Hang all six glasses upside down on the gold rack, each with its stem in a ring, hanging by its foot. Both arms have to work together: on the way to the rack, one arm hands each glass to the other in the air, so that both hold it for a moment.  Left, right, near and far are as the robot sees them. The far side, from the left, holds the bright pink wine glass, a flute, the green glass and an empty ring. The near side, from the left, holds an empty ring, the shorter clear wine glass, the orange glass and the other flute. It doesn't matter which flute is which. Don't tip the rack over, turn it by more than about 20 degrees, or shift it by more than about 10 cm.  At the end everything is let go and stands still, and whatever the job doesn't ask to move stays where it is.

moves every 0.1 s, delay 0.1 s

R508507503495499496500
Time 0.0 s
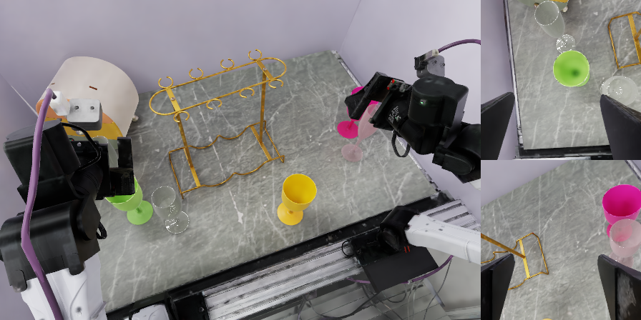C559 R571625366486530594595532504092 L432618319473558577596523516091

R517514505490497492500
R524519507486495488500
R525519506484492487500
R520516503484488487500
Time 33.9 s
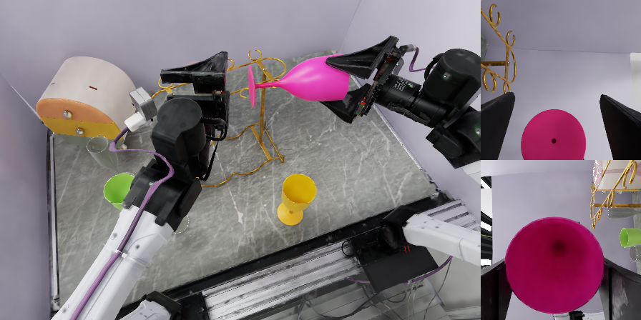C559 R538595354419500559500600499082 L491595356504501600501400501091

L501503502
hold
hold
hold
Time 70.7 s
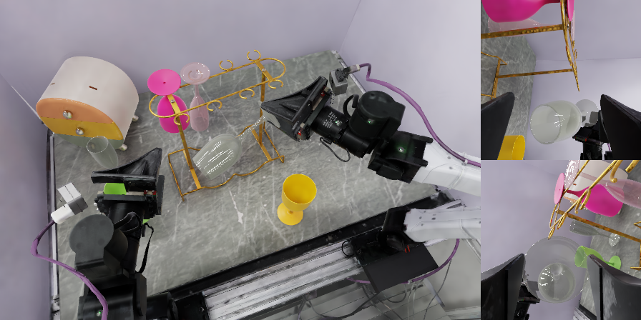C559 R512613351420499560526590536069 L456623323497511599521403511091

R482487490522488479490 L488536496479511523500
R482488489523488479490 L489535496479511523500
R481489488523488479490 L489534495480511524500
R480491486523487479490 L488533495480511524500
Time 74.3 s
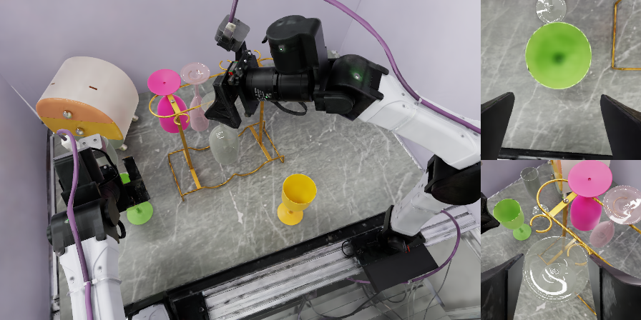C559 R486607350412534532535502594069 L429653322474572564593500537091

hold
hold
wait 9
R499502505500501500490 L496508506
R498505510500502499490 L494517511499500500500
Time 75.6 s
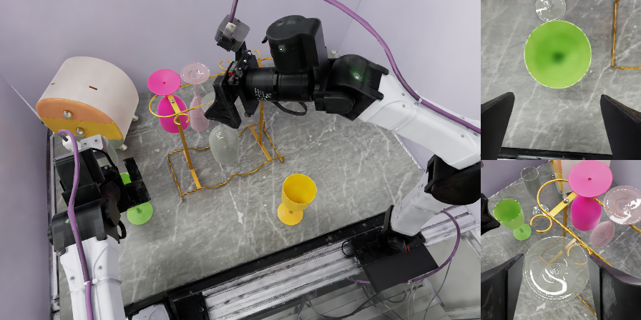C559 R486607350412534532535502594069 L429654322474572564593500537091

R496505514 L490527518
R494505516500503499490 L488531524
R493502514 L486530529504500501500
R495497510 L485527532506500502500
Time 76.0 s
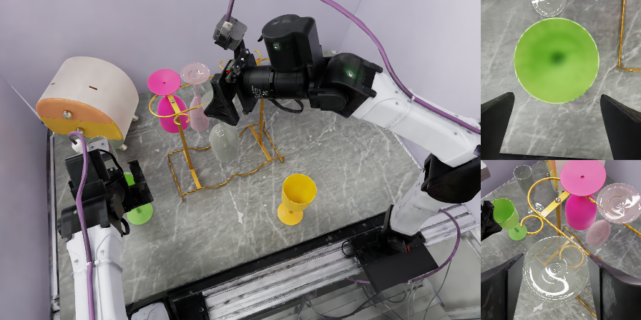C559 R484610354413536534537502593069 L428666325476577559593500537091

R497495506 L487515528507500503500
R498494506501501502490 L490502522507500503500
R498496506 L492492515507500503500
R496497509 L493489510506500502500
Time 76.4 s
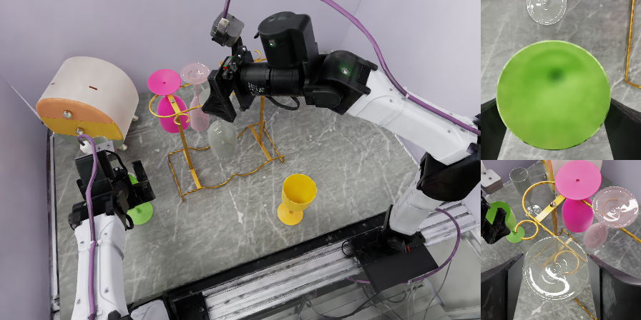C559 R484609356413535535538502592069 L426672330476575561593500537091

R495497511501502501490 L494492507505500502500
R492499512 L496493505504500501500
R492501513501502500490 L496493505503500501500
R493507511500502499490 L498495504
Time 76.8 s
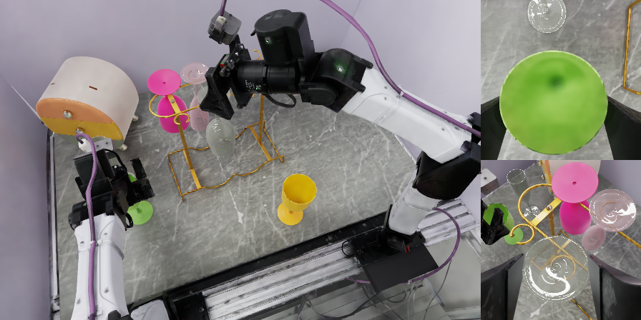C559 R482610358414536536539502592069 L426671332475574563593500537091

R494509508500502498490 L498496502
R497511504 L498496502
R498509503500501498490 L498496501
R499510502 L498497501
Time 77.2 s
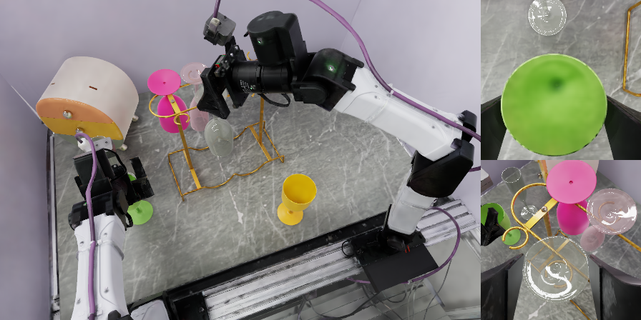C559 R481612360414537536540502592069 L425671332474573563593500537091

R499513502499501497490 L499497501
R499516502499501496490 L499497501
R500518502499501496490 L500497501
R500519502499501496490 L500497501
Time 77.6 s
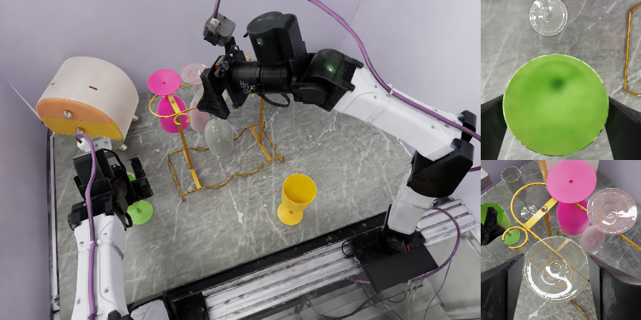C559 R481612360414537536540502592069 L425671332474573563593500537091

R500518502499501496490 L500497501
R500512502499501497490 L500497501
R499508502 L500497501
R499508502 L500497501
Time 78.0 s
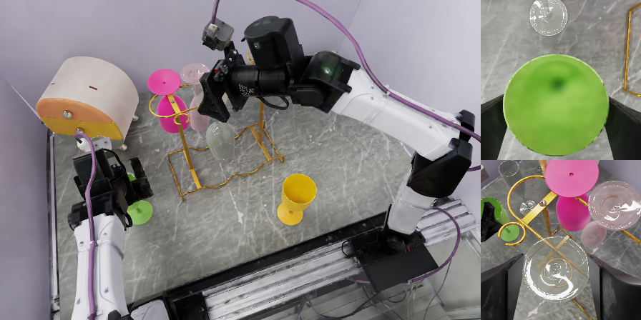C559 R481615360415539536540503592069 L425671332474573563593500537091

R500508502
R500507502
R500506501
R500506501
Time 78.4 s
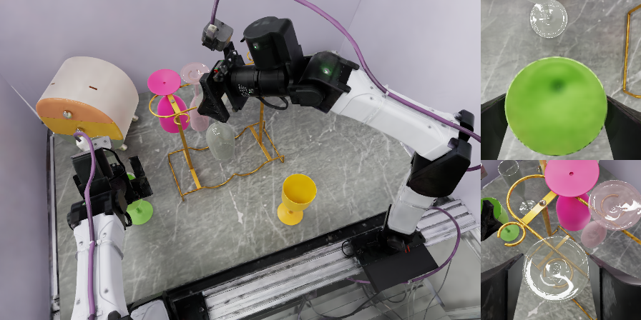C559 R481616360415540535540503592069 L425670332474573564593500537091

R500505500
R500504500
hold
hold
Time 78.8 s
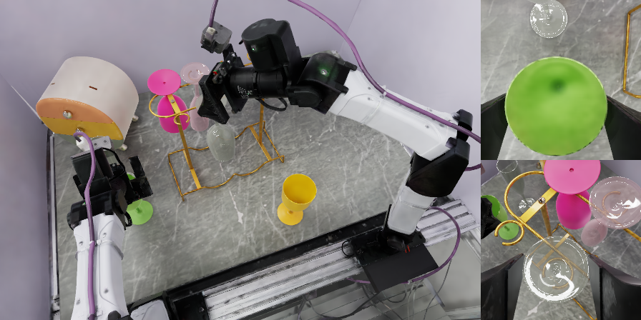C559 R481617360416541535540503592069 L425670332474573564593500537091

hold
R500500500500500500514 L501501500500501500460
R500500500500500500509 L501501500500501500460
R500500499500500500508 L500501500500500500460
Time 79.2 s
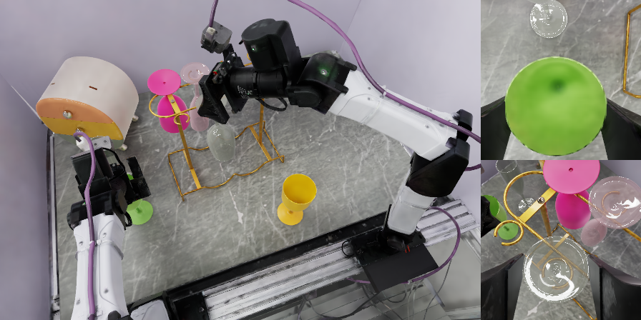C559 R481617360416541536540502592078 L425670332474573564593500537082

R501500499 L500501500500500500460
L500501500500500500460
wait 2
R504494498501500501500 L500487500
R507487497501500502500 L500473500
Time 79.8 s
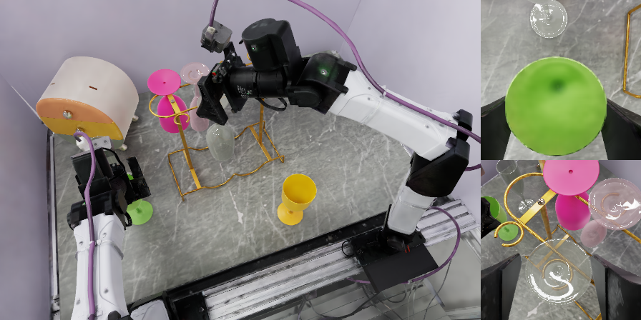C559 R481617360416540536540502592077 L425670332474573563593500537082

R513475494502500505507 L504461498501500498490
R519462492504500508507 L508456496503500495490
R523455490502501511513 L515461490503500490490
R526452489500503514508 L521466486503500486490
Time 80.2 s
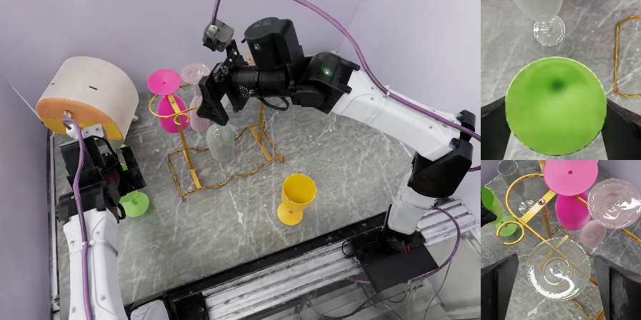C559 R483613359415537536540502592085 L425657333476570567593498536082

R524458492496505517506 L525467484504499482490
R521467495492507518500 L528468484505499480490
R518475499488509520500 L531468483505499478490
R516476501486511521500 L533468483506499476490
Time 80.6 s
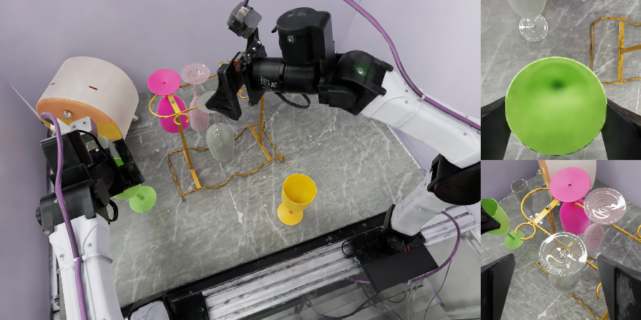C559 R489604356412528539543512589091 L431646330485569571592483536082

R516476501485512523500 L535468483507499474490
R516473502484512525500 L537468484507499473490
R517473502483512526500 L538468484507500472490
R517474504483513526500 L539467485508500472490
